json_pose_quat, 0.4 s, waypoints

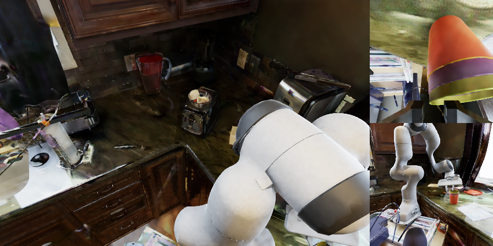R 145 -292 117, -81 -20 -56, 17 -98 10, 20. Camera -190 21 846, 64 30 -70, 43 -90 1
{"arm": {"position": [0.145, -0.292, 0.117], "rotation": [0.085, 0.880, 0.054, -0.463], "gripper": 0.020}}

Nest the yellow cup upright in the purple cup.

{"arm": {"position": [0.168, -0.286, 0.180], "rotation": [0.087, 0.880, 0.056, -0.464], "gripper": 0.061}}
